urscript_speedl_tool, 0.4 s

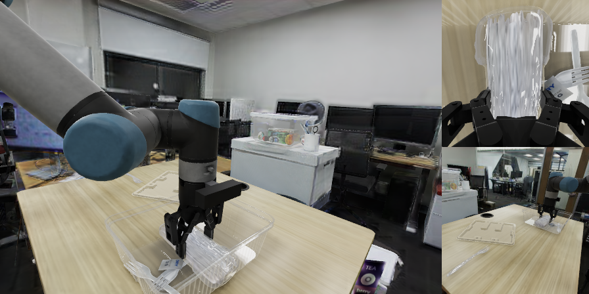R -38 309 408, 0 100 0, -73 0 -69, 60. Camera 340, 1 22 98, 100 -5 0

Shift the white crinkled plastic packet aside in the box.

speedl(in_tool([-0.001, -0.001, -0.023, 0.02, 0.00, 0.00]), a=5)
rq_move(195)
